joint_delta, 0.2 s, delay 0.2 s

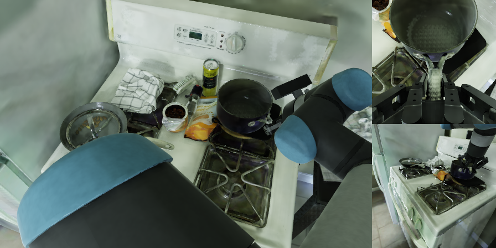R joints -209 -71 99 -125 -66 -74, 646 -91 168, 29 30 -91, 72 -69 0, 22. Camera 147 -2 778, 57 19 -80, 31 -95 0

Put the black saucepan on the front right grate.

R499498500500501499478
